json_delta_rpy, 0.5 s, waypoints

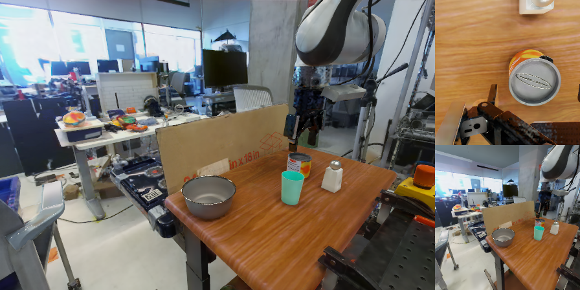R 565 -102 82, 0 0 -100, 0 100 0, 88. Camera 255 423 294, 76 -56 -33, -59 -81 -1

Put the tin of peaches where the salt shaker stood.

{"arm": {"position": {"x": -0.6, "y": 0.6, "z": -51.0}, "rotation": {"roll": 0.0, "pitch": 0.2, "yaw": 0.2}}}
